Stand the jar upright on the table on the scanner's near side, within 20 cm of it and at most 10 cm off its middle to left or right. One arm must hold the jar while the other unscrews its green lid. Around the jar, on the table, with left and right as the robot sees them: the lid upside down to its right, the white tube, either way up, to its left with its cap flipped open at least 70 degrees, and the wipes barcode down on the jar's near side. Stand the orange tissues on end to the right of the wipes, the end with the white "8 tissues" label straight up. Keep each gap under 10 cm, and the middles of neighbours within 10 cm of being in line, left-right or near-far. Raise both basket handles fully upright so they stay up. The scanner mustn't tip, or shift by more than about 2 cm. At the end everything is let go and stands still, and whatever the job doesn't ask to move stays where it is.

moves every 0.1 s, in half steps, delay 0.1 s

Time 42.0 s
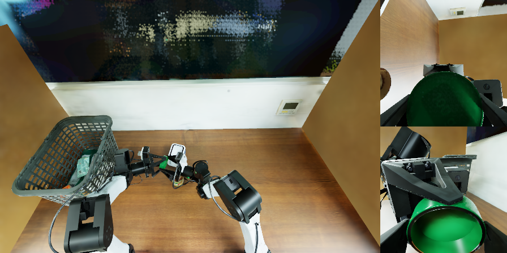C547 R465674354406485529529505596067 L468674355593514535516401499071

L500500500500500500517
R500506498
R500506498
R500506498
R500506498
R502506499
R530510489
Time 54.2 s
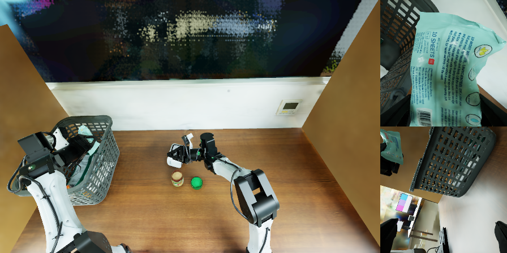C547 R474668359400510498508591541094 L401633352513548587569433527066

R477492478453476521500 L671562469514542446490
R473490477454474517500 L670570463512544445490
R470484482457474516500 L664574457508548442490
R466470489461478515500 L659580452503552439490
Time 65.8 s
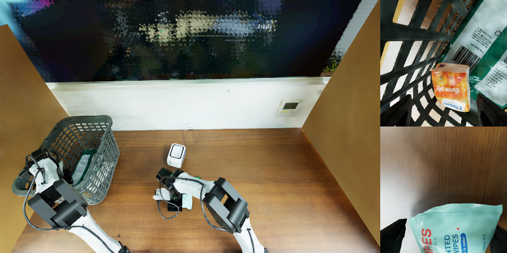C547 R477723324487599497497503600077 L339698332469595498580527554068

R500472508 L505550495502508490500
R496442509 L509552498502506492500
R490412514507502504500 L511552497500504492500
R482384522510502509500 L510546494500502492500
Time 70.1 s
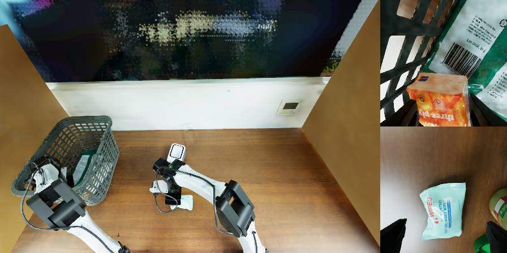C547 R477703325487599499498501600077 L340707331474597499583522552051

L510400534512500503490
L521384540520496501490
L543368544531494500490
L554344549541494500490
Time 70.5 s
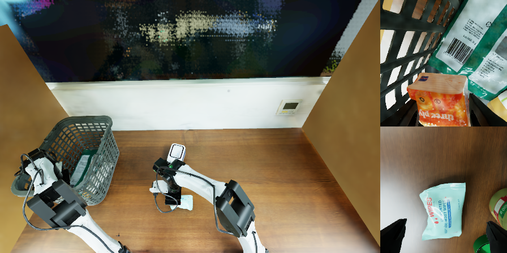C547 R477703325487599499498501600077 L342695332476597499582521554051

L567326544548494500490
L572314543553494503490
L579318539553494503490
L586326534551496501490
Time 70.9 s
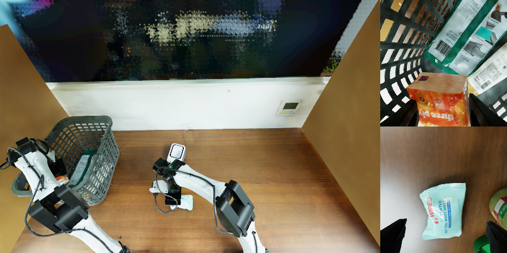C547 R477703325487599499498501600077 L350672335476596515579510561051

L593336530552496499490
L599340525554496499490
R495474505499520527492 L612346522555496495490
R487448509498540555492 L623350519554498491490
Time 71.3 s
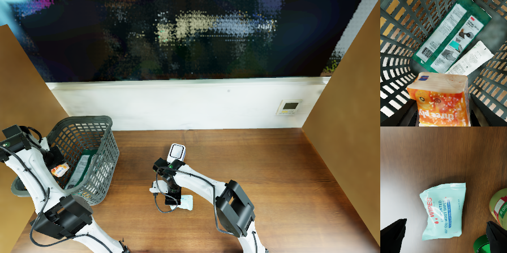C547 R476704325486599500498500600076 L362649337474590534576497565051

R488414505495556577484 L643376520550498482490
R493386511490564588488 L655404523546500473490
R494388507483564591485 L668458522531502460490
R496402501475560591490 L670506523519502449490
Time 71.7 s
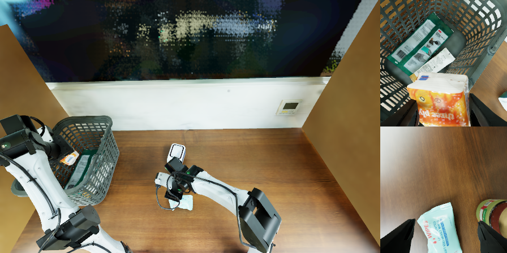C547 R472693329448584514523498597057 L383631339479582553574478564051

R500414498470554587495 L659550526506502444490
R504416499466550586500 L651572524500502442490
R505418503466546584500 L645580520497502446490
R509422506464544584500 L646582517497502446490
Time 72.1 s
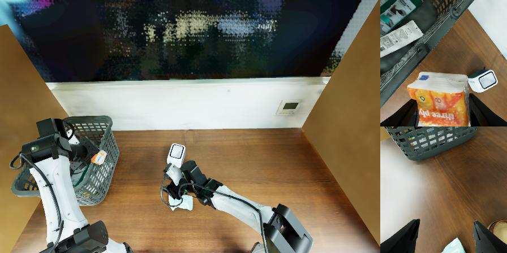C547 R469677330417548530543519588050 L407640343500583555567459562051

R512430511463540581500 L645580512499502448490
R511436513461536579500 L646582510499502448490
R497464522466526551500 L645584508497504448490
R479494528473516524500 L643586505495504447490
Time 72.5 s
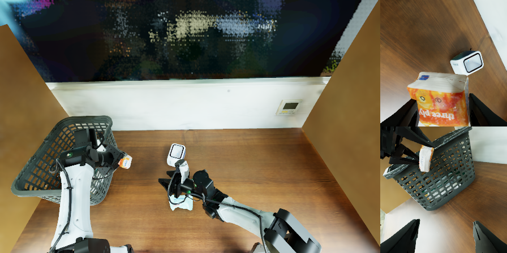C547 R470663331410510542541547578050 L428656347520581554557445561050

R480512528482512508500 L601554499496502460490
R488498524490510506500 L562520491494502474490
R493476519498508508500 L531490493500502485490
R494472517502506507500 L524484496504504491490
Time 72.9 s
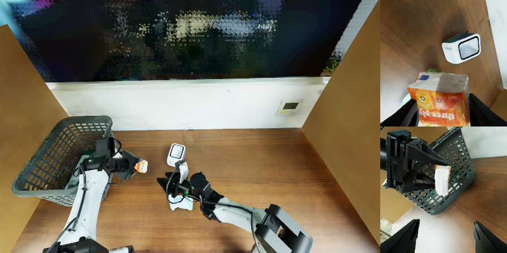C547 R468667333411511544542557571050 L440667347533579552546439564050

R494474517502504507500 L521484497506506493490
R494474517503504505500 L521486497505506495490
R497482514 L517490498503506495490
R500494508 L511496499
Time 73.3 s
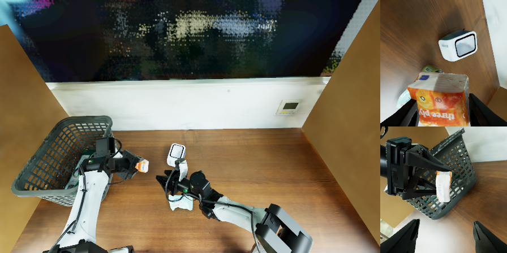C547 R467663334411508546542557571050 L442665347535578552545437563050

R501502504 L506498500
R501504504
hold
hold
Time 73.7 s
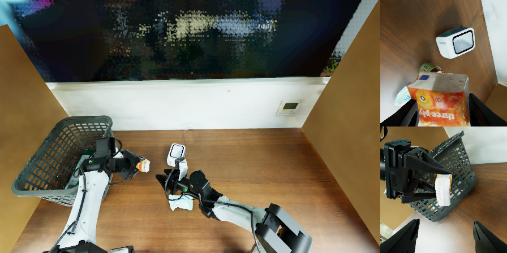C547 R467663335412508546542557571050 L443665347537577552545436562050

hold
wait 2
R483498508507496498500
R467496516512494495500
R455496522514492493500
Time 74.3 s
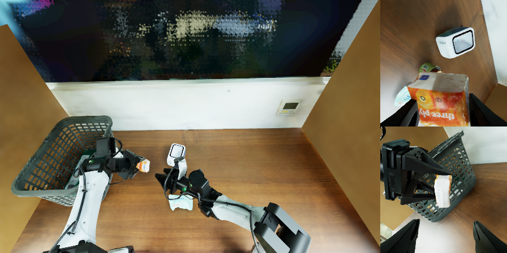C547 R465663336412508546542557571050 L443665347537577552545436562050

R453496521517492492500
R452498517514492493500
R451502512512492495500
R453504507509492496500
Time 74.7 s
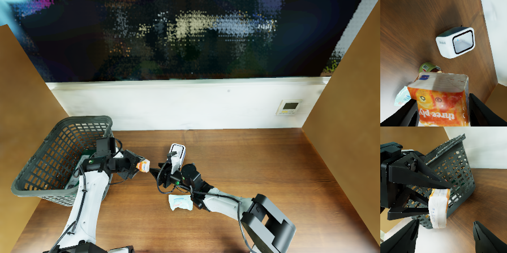C547 R459662342412508546543552574050 L443665347537577552545436562050

R455506505507492496500
R462504503505494497500
R467502502505494497500
R474502497505496497500
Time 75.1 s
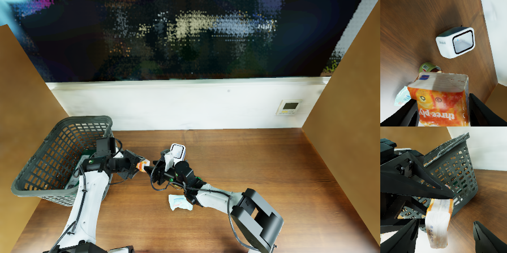C547 R452663345411508545542550576050 L443665347537577552545436562050

R480504497505496497500
R484504496
R487506495
R489504493
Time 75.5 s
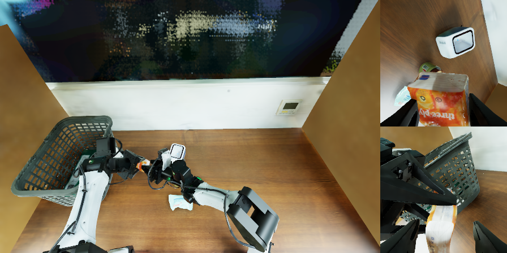C547 R450662345411507544542550576050 L443665347537577552545436562050

R492504492
R492504492
R492504492
R492504492
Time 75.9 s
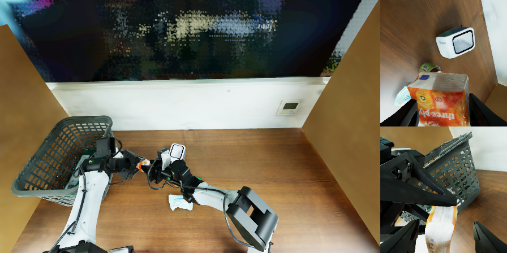C547 R449663345410507544541550576050 L443665347537577552545436562050

R494504492
R497502495
hold
R500500500500500500494
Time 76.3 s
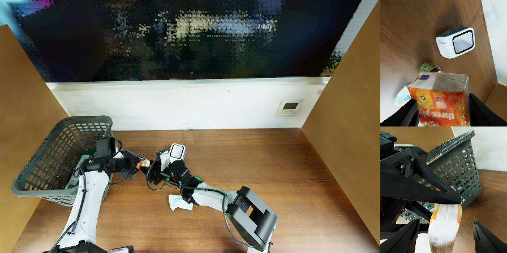C547 R448663345410508543541548577050 L443665347537577552545436562050

R500500500500500500494
R500500500500500500488
R500500500498500500488
R500500500498500500488
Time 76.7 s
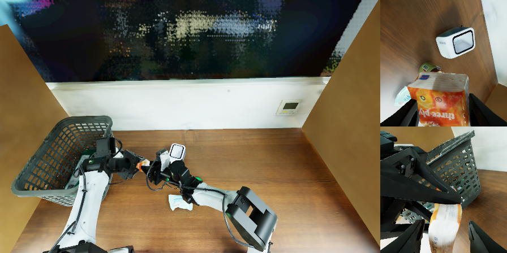C547 R448663345410508543541548577038 L443665347537577552545436562050

R500500500500500502488
R500498500500500502488
R503500503500500502488
R503500503500500502488
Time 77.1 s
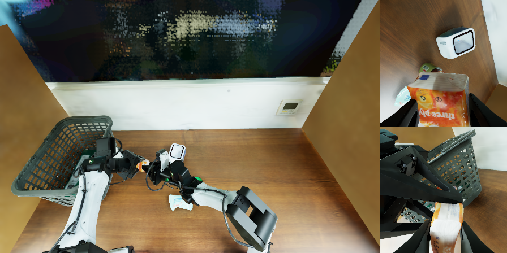C547 R448663344410508543541548577023 L443665347537577552545436562050

R503500503500500500488
R502500500500500500489
R500498500502500499494
R502500500502500499494
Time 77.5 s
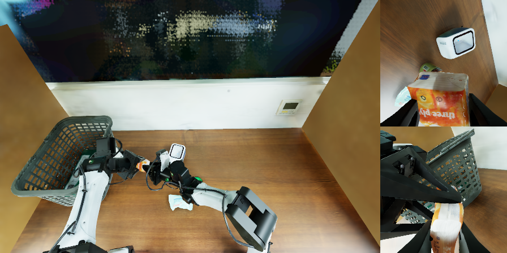C547 R448663344410508543541550577020 L443665347537577552545436562050

R502500500502500499494
R500500498502500499504
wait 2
L500500500500500500526
L500500500500500500526
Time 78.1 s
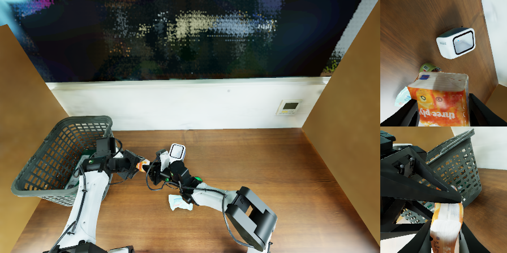C547 R448663344410508543541549577020 L443665347536577552545436562054

L500500500500500500516
hold
hold
hold
